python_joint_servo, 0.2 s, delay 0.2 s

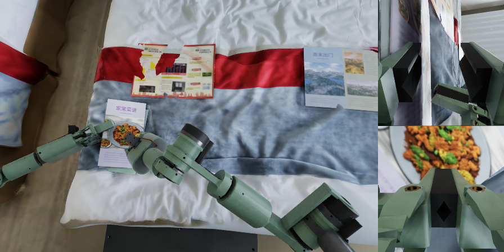R joints 146 -104 -123 -69 27 77 5, 446 150 23, 33 47 -82, 82 -58 -1, 0. L joints 80 103 -112 -93 -68 66 -7, 484 231 40, 55 -81 -20, -1 -24 97, 33. Camera 302 -70 734, 27 7 -96, 7 -100 -6
right.servo_j([2.548, -1.820, -2.147, -1.196, 0.469, 1.340, 0.086])
right.gripper.move(0.000)
left.servo_j([1.396, 1.798, -1.961, -1.618, -1.191, 1.145, -0.117])
left.gripper.move(0.033)

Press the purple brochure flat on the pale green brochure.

right.servo_j([2.549, -1.820, -2.147, -1.195, 0.470, 1.341, 0.087])
left.servo_j([1.409, 1.775, -1.980, -1.633, -1.215, 1.172, -0.122])
left.gripper.move(0.034)
